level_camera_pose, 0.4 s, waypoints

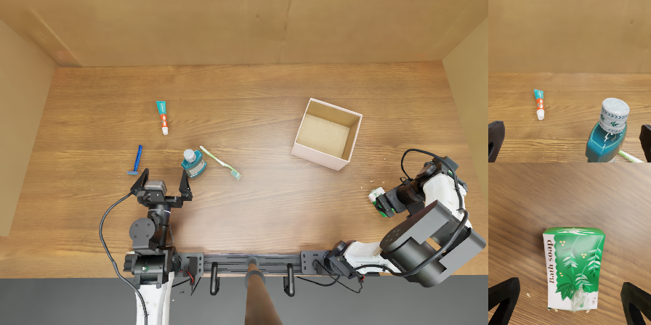R 468 851 157, 1 100 1, -87 1 -49, 87. L -221 715 211, 3 8 100, 100 -2 -3, 100. Camera 908, 0 95 32, 100 0 0
R617713289501600501413501451087 L445679303503508600600498497100

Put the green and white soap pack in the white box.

R615723287498600499413498451079
